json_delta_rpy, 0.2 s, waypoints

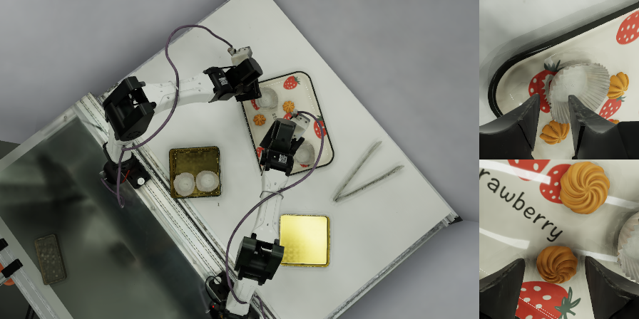R 453 11 25, 46 15 -88, 31 -95 0, 61. L 500 201 44, 53 1 -85, 71 -54 44, 25. Camera 268 -4 957, 5 7 -100, 78 -63 0

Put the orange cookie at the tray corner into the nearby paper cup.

{"right": {"position": {"x": -1.4, "y": -1.4, "z": -10.2}, "rotation": {"roll": -0.1, "pitch": 0.2, "yaw": -0.1}, "grip": 0.75}, "left": {"position": {"x": -10.3, "y": 4.6, "z": 29.4}, "rotation": {"roll": 0.2, "pitch": 0.3, "yaw": -0.4}, "grip": 0.31}}
